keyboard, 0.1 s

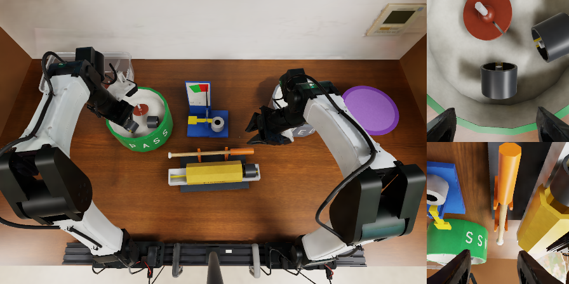R 108 619 281, -59 81 -3, 7 2 -100, 38. L -289 629 354, 3 99 15, 89 4 -45, 62. Camera 785, 0 92 39, 100 0 0

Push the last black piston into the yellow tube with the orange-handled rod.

R> f6 s2 l1 L> x1
